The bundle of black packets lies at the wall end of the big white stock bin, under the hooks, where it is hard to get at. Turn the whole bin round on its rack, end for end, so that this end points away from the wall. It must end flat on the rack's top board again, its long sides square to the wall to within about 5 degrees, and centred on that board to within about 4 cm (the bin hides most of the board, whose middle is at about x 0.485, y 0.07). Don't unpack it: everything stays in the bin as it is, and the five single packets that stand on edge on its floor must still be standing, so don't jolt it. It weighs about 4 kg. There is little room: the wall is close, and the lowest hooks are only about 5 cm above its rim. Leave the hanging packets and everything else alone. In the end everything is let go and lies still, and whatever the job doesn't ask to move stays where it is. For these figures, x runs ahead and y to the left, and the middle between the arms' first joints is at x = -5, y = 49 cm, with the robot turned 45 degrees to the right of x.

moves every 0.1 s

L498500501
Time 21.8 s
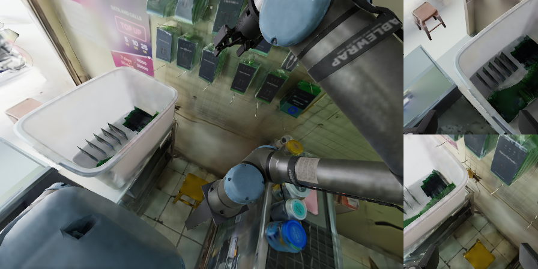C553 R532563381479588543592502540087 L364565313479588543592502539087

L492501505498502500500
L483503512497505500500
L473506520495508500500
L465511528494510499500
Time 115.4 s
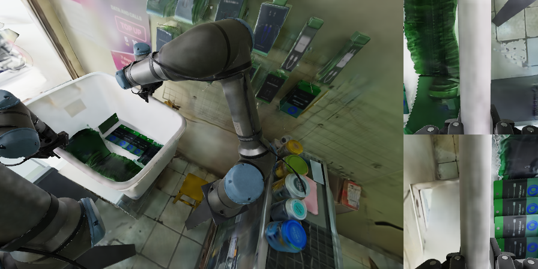C553 R447675431500600500451500413025 L375675329500600500451499413026

R501499499 L497500502
R502500499 L497500502500502500490
R501499500501501500490 L497500503
R502500499 L496500503
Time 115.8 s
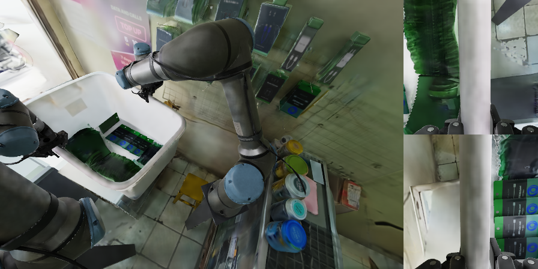C553 R448675431500600500449500414025 L374675330500600500449499414026

L498500502500501499490
R501500499500501500490 L498500501
L498500501
R501500499500502500490 L498500502500501500490
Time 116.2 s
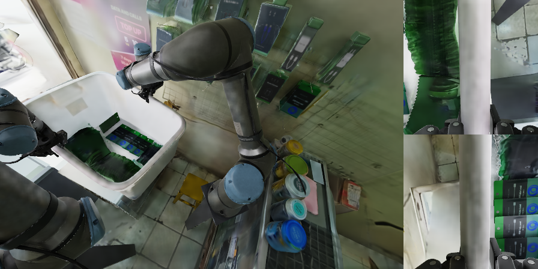C553 R448675431501600500448500415025 L373675331500600500448500415026

R501500499 L498500502
L498500501
R501499500 L498500501
R501500499500501501490 L498500501500501500490
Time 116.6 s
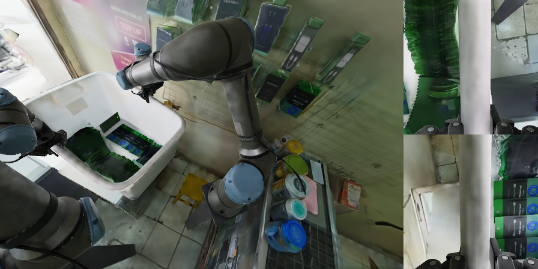C553 R449675430500600500447500415025 L373675331500600500447500415026

L498500502
R502500499 L498500502500502500490
R501499500500501500490 L498500502
L498500502
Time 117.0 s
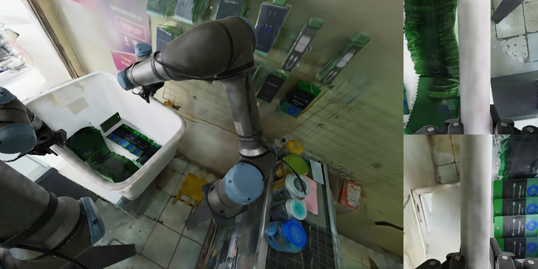C553 R449675430500600500446500416025 L372675332500600500446500416026

R501500499500502500490 L498500501
L498500502500501500490
hold
hold
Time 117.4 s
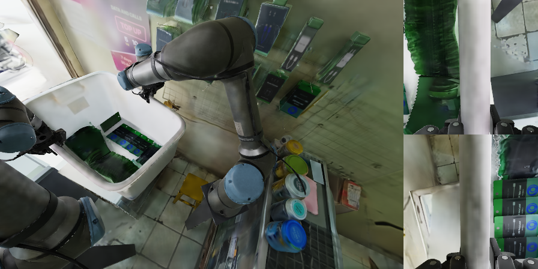C553 R450675430500600500445500416025 L371675332500600500445500416026

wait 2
R501500500
R501500499 L499500501
R502500499500502500490 L498500502500501500490
R503500499 L496500504500502500490
R503500498500503500490 L495500504
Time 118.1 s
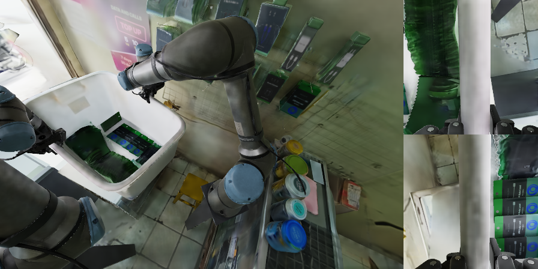C553 R450674430500600500444500417025 L371675333500600500444500417026

R503500497 L495500504500503500490
R503500497500503500490 L495500504
R503500498 L495500505500503500490
R503501498500503500490 L495500505
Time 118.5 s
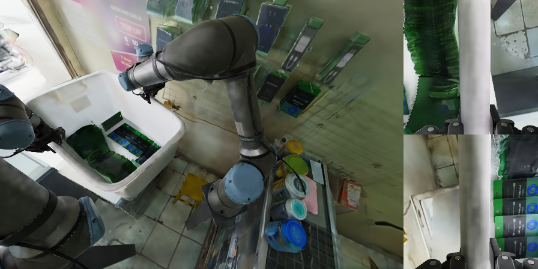C553 R451674429500600500441500419025 L369675335500600500441500419026

R503500497 L495500505500503500490
R504500497500503500490 L495500505
R503500497 L495500505500503500490
R503501497500503500490 L495499505
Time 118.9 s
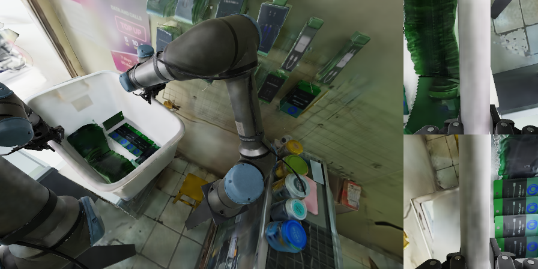C553 R453674428500600500439500421025 L367675337500600499439500421026

R503501497 L495499505500503500490
R503500497500503500490 L495500505
R503500497 L495500505500503500490
R503500497500503500490 L495500505
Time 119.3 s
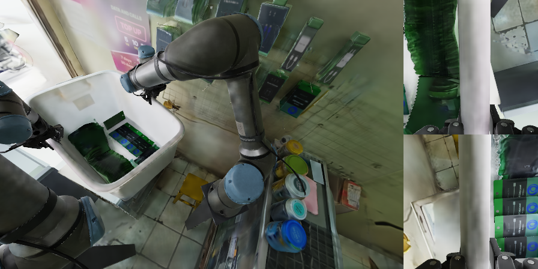C553 R454674427500600500436500423025 L365675338500600499436500423026

R503500497 L495500505500502500490
R503500497500503500490 L495500505501502500490
R503500497 L495500505501503500490
R503501497500503500490 L495500505
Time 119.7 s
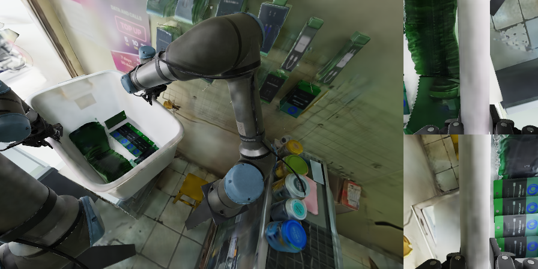C553 R455674426500600500434500425025 L364675340500600500434500425025

R503501497 L495500506500502500490
R503501497499503500490 L495500505500502500490
R503500497 L495499505500503500490
R503500496499503499490 L495499505
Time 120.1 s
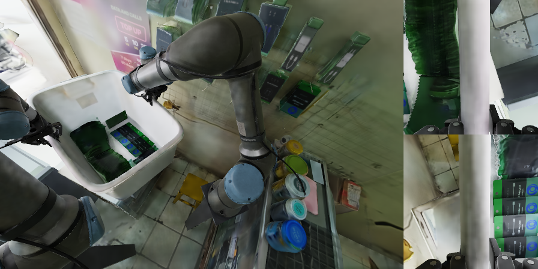C553 R456674425500600500432499427025 L362675342500600500432500427025

R503500497 L495500506500502500490
R503501497500503499490 L495500506500502500490
R503501496 L496500505500503500490
R503501497500503500490 L496499505
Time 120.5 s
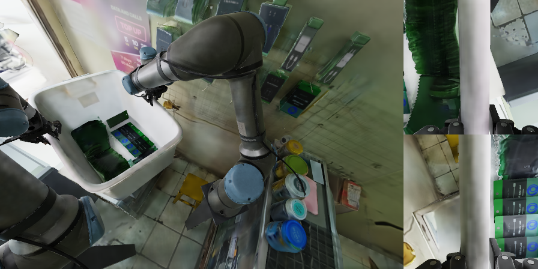C553 R457674424500600500430500429025 L361675344500600500430500429025

R503500497 L496500505500503500490
R503501497500503500490 L496500506
R503500497 L496500505500503500490
R502501498 L497500504
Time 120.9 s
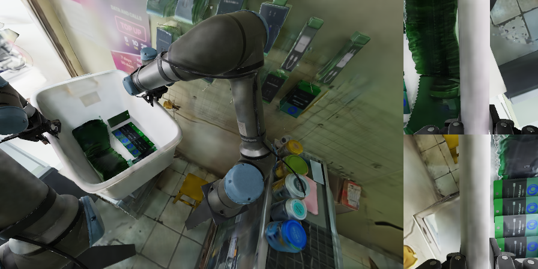C553 R457674423500600500428500431025 L359675346500600500428500431025

R502500498500501500490 L497500503
R502501498 L497500503500501501490
R502501498500502500490 L497499504
R501501498 L498499503
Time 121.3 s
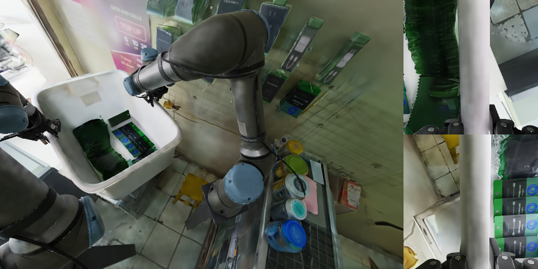C553 R458674423500600500427500432025 L359675347500600500427500432025

R501500498 L498499503500501500490
R502500498 L498500502
R502501498500501500490 L498500503500502500490
R502501498 L498500503
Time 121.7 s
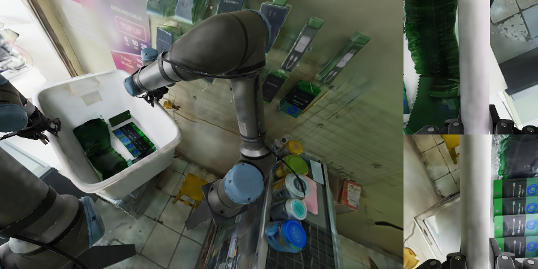C553 R458674422500600500426500433025 L358675347500600500426500433025

R501501499 L498500502
R501500499500501500490 L498500502
R501501498 L498500502500501500490
R501501498 L497499503
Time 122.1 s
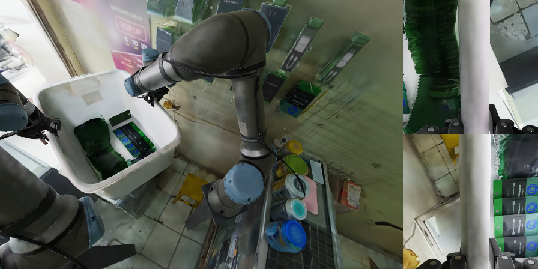C553 R459674422500600500425500434025 L358675348500600500425500434025

R501501498500501499490 L498499503
R501500498 L498500503500501500490
R502500498 L498500503
R502501498500501500490 L498500503
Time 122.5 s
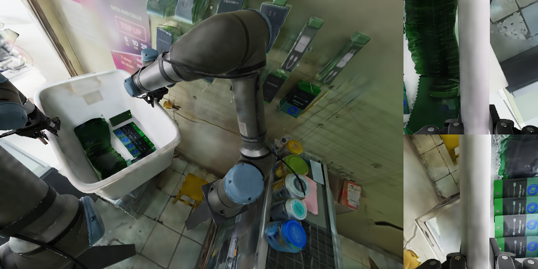C553 R459674421500600500425500434025 L357675349500600500424500434025

R502501498 L498499502500501500490
L499499502
hold
hold
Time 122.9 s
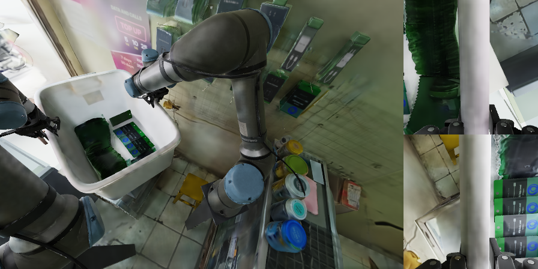C553 R459674421500600500424500435025 L357675349500600500424500435025

hold
L499500501
R501500499499501500490 L498500502500501501490
R501500498 L497500504
R502500497499502500490 L497499504500502500490
R502500498500502500490 L497499505501502500490
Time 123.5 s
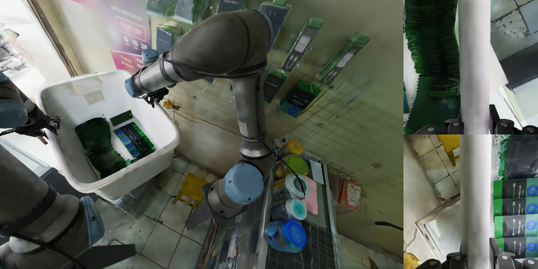C553 R460674420500600499423500436025 L356675350500600500423500436025

R502500497500503500490 L497500505500503500490
R501500497 L496501506
R501499497501503500490 L496500506500503500490
R501499497 L497500505
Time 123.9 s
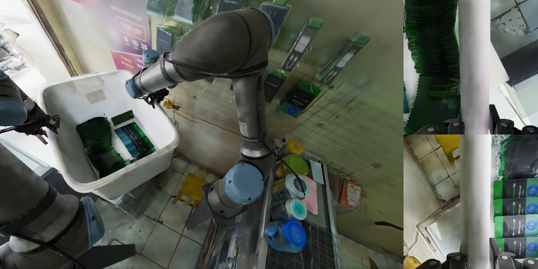C553 R461675419500600500421500439025 L355675353500600500421500439025

R502499498500503500490 L497500506500503500490
R501499498 L496500506
R502500497500503500490 L496500506500503500490
R502500497 L497500505
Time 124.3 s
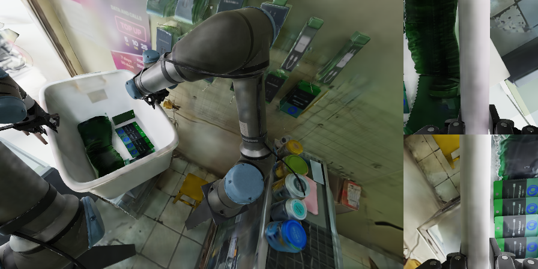C553 R461674418500600500419500441025 L353675355500600500419500441025

R502500497500503500490 L497500506500503500490
R501499497 L497500506
R502500496500503500490 L496500506500503500490
R502500496 L497500505
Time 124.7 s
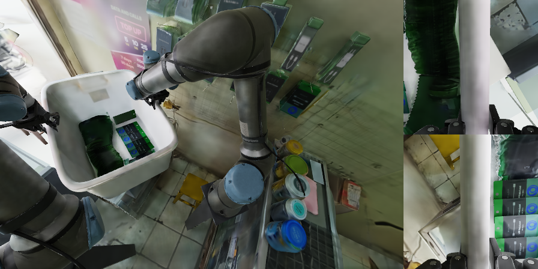C553 R462674417500600500417500444025 L352675357500600500418500443025

R501500497500503500490 L497500506500503500490
R501499498 L497500506500503500490
R502500497500503500490 L497500506500503500490
R502500496 L497500505500503500490
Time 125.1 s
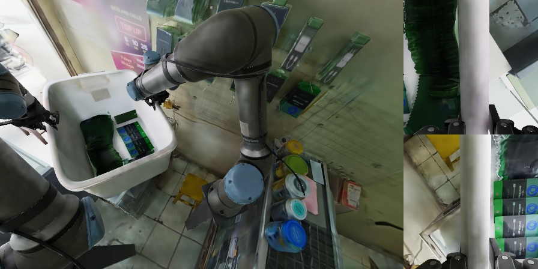C553 R463674416500600500416500446025 L351675359500600500416500446025

R502500497500503500490 L497500506
R501499497 L497500506500503500490
R501499497500503500490 L497499506
R502500497 L497500506500503500490
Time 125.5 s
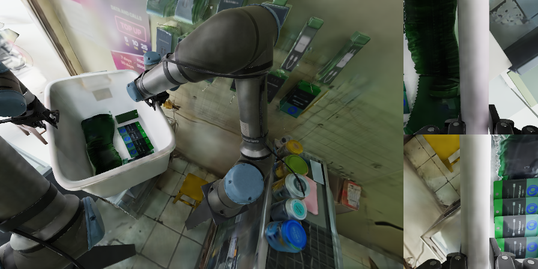C553 R463674415500600499414500449025 L350674361500600500414500449025

R502500497500503500490 L497500506
R501500497 L497500506500503500490
R501500496500503500490 L497499506
R501500496 L497500506500503500490
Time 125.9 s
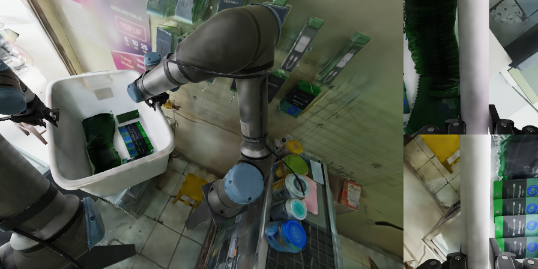C553 R464674413500600499413500451025 L349674363500600500413500451025

R502500497500503500490 L497500506
R501500497 L497500506500503500490
R501500497500503500490 L498499506
R501500498 L498500504
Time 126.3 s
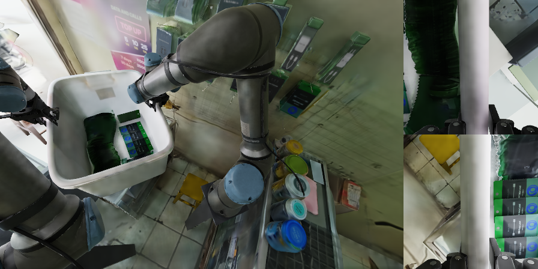C553 R464674412500600499411500454025 L348674365500600500411500454025

R501500498 L499500504500501500490
R500500498501501500490 L498500503
R500500498 L498500504500502500490
L499500503
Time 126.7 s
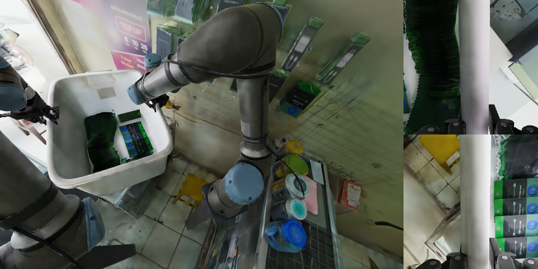C553 R464674412500600500411500455025 L348674367500600500411500455025

R500500499500501500490 L499500502
R501500499 L499500502500501500490
R501499498500502500490 L499499503
L499500503500502500490
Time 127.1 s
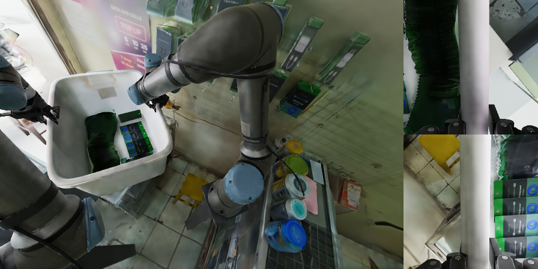C553 R465674411500600500410500456025 L347674367500600500410500456025

R500500499 L499500502
R500501499 L499500502
R500500498500501500490 L499500502
R500500498 L499500503
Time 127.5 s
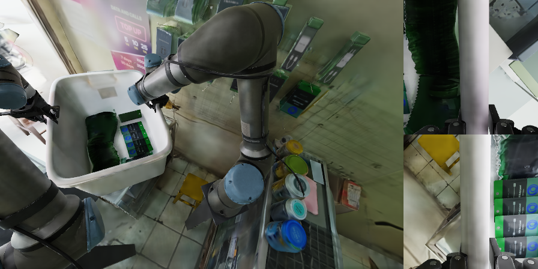C553 R465674411500600500410500457025 L347674368500600500410500457025

R501500498 L499500503500501500490
R501500499500501500490 L499500503
R500500499 L499499503500502500490
R500500499 L499499502
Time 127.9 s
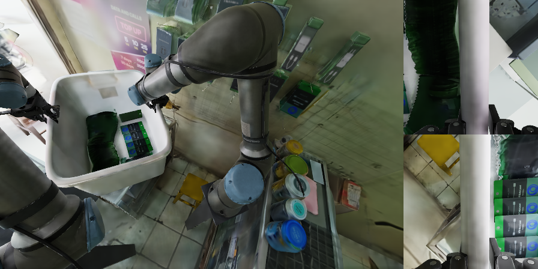C553 R465674410500600500409500458025 L347674369500600500409500458025

R500500498500501500490 L499500502
hold
hold
hold
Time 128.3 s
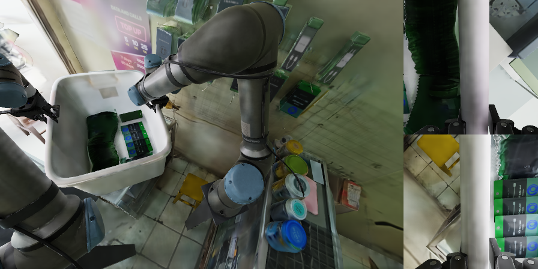C553 R465674410500600500409500459025 L346674370500600499409500459025

hold
L500499501
R500500499 L499499502500501500490
R501500498500502500490 L499499504500502500490
R501500497 L499500505
R501500497500503500490 L499500505500502500490
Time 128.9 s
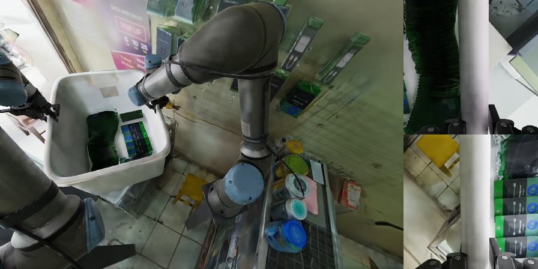C553 R465674409500600500408500461025 L346674371500600500408500460025

R501500497 L498500505500502500490
R501500496500502500490 L498500506500503500490
R501499497500502500490 L498500506
R501500496499503500490 L498500506500503500490
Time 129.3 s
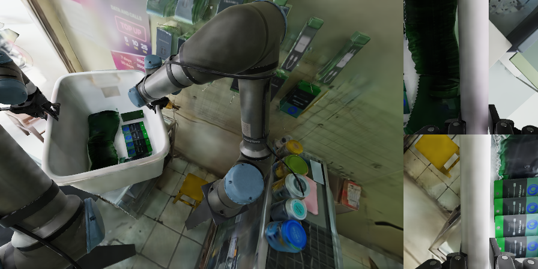C553 R465674408500600500407500463025 L345674373500600500407499463025

R501500496 L499500506
R502500496499503500490 L499501506500503500490
R502500496 L499501506
R501500496500503500490 L498500507500503499490
